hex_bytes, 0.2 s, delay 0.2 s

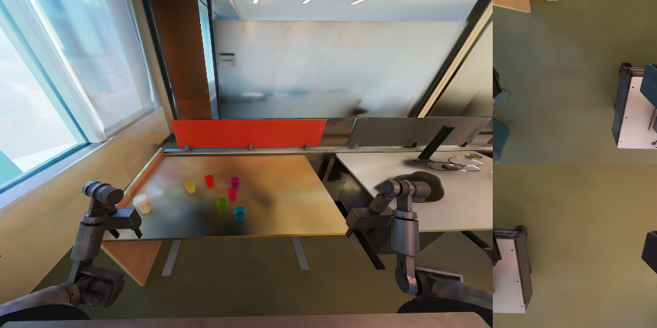R 533 704 421, 2 100 0, 100 -2 5, 96. L -546 696 409, -2 100 0, 100 2 2, 96. Base. Camera 933, 0 58 82, 100 0 0

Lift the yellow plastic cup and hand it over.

8008008008008008000068008008008008008000008807F3800
